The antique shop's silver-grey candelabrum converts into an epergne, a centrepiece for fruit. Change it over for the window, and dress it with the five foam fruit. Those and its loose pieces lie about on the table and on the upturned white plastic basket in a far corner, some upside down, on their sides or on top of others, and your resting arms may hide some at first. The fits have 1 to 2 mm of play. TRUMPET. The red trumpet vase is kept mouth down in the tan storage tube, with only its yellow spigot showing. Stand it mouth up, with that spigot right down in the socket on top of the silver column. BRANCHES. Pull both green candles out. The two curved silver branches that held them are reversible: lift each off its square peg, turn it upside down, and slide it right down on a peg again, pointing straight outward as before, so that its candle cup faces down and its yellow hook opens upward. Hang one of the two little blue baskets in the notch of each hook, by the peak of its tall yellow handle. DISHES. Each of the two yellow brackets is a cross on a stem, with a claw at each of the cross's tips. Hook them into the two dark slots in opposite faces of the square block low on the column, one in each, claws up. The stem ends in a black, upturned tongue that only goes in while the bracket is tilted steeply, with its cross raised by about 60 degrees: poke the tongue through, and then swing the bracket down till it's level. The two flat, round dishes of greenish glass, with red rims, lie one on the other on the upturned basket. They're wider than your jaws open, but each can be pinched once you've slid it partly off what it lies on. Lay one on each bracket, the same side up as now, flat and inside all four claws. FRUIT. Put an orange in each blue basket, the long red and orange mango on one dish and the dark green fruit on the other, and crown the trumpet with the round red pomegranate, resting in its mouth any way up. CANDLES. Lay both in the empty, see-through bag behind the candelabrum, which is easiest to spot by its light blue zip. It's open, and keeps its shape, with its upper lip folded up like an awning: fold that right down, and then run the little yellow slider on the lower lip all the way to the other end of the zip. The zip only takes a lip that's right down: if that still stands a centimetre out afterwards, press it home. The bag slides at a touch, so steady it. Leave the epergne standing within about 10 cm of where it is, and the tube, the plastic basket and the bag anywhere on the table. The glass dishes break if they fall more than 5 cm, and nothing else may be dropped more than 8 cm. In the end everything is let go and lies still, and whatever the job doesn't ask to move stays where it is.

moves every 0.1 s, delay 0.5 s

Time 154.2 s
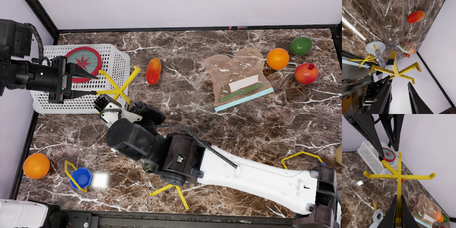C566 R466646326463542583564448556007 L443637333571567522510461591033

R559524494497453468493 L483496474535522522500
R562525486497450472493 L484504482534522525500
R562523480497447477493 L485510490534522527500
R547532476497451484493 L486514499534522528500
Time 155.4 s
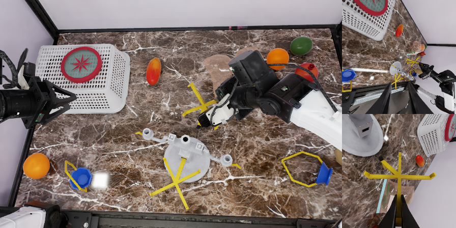C566 R520671337455582536449444565008 L431637322552574542569435531033

R496497490497496502493 L487502513535518535500
R496497490497497502493 L489499513531515531500
R498498492498498501493 L491497512527512527500
R499498494 L494495511519508518500
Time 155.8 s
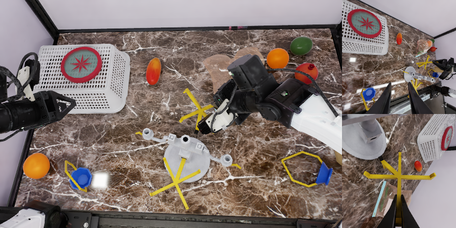C566 R517669334451580535445441559008 L428641322543572554588452495033

R501499497 L497496509513504511500
R502501499 L499496508509502506500
R502502499 L500498506506501503500
R501501500 L500499504505501502500
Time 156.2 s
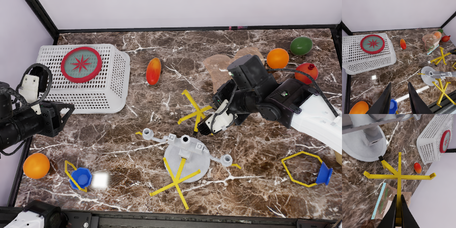C566 R516669333449579532445441559008 L425644323534566567593483468033

R501501501 L501499504504500501500
L501499503504500500500
L501498502
L500498501
